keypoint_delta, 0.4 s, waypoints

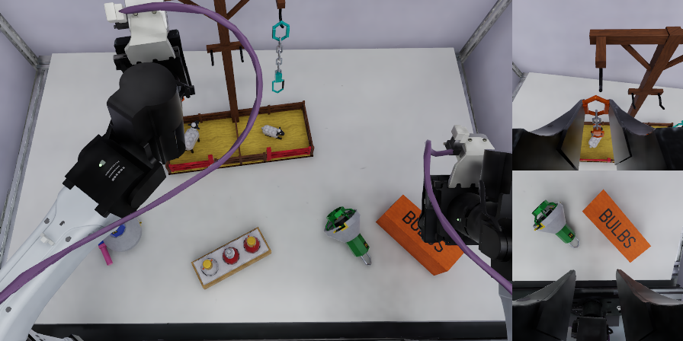R 287 650 168, -1 87 49, 100 0 1, 47. L -152 488 387, -16 9 98, 99 0 16, 27. Camera 899, -2 93 37, 100 2 0

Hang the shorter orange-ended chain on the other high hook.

R500500500496500500505500500 L498496504481497497533498506
